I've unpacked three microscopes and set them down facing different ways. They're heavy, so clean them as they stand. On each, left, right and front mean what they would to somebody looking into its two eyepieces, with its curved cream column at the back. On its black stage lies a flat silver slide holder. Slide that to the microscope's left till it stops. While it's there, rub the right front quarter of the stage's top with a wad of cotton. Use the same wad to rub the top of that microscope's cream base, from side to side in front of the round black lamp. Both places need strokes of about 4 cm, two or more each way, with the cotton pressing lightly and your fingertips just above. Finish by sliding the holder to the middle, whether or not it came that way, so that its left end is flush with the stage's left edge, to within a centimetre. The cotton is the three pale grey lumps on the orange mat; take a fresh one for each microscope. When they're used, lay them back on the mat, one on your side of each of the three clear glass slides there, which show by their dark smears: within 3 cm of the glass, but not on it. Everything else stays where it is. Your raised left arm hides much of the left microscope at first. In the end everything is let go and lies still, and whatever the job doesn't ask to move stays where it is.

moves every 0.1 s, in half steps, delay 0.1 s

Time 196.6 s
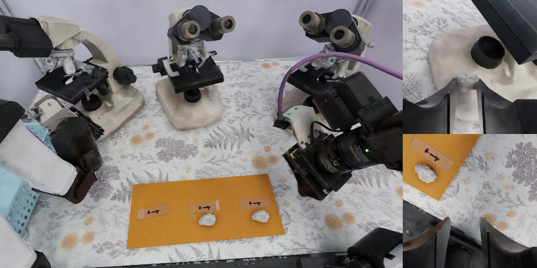C552 R555612307477591534576495565039 L414622361447511584577466554023

L497510514506502498490
L501508510508502499490
L501510508508502499490
L502512506
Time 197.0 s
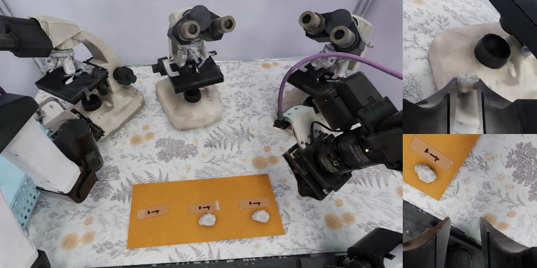C552 R555612307477591534576495565039 L413623362447509584577465553023

L491512509
L481512515498506498490
L460512528496508500490
L444514534494510500490
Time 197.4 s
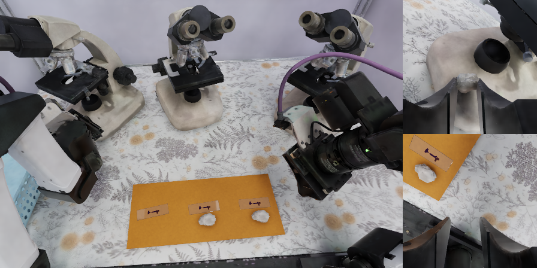C552 R555612307477591534576495565039 L411623364447507585577462551023

L448516533494510502490
L462516528494512500490
L501516510494510500490
L528514498494508500490
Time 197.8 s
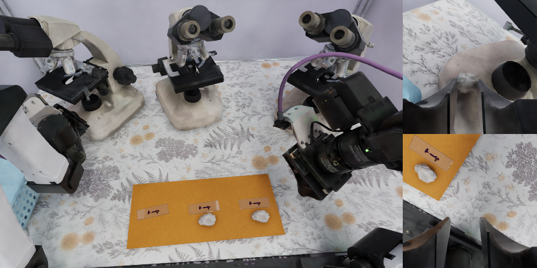C552 R555612307477591534576495565039 L401623368448507585578462551023

L555516479494504500490
L572516467494500500490
L577516463494500500490
L569518460492500497490
